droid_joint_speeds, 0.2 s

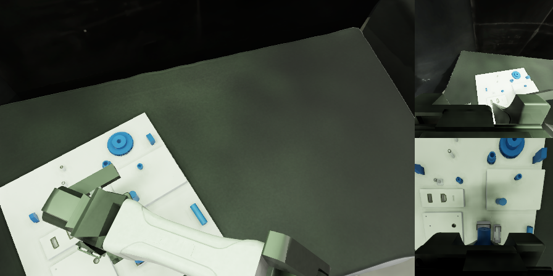R joints 52 129 112 -63 8 36, 271 101 60, 21 4 -98, 26 -96 2, 29. L joints 16 71 72 -43 9 7, 322 323 236, 74 6 -67, 9 -100 0, 53. Camera 140 -7 754, 41 -12 -90, -29 -96 0

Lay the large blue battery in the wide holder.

[-0.01, 0.02, 0.02, -0.01, 0.00, 0.00, 1.00, 0.00, 0.00, 0.00, 0.00, 0.00, 0.00, 0.28]
